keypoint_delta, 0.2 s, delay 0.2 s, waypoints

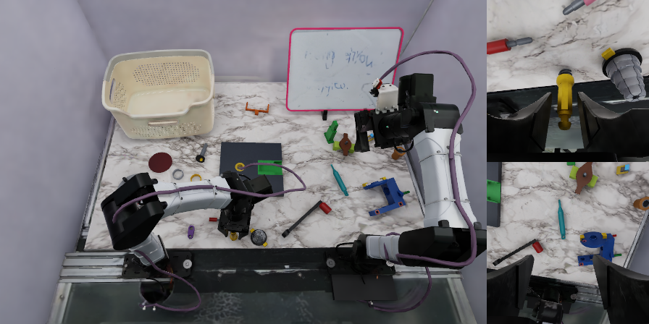R 358 680 444, -11 87 49, 98 0 21, 80. L -23 889 254, 0 100 0, 99 0 -14, 36. Camera 940, 1 87 49, 100 -1 0

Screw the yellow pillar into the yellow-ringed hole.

R500500500504500501496500499 L499489500466499504538499494
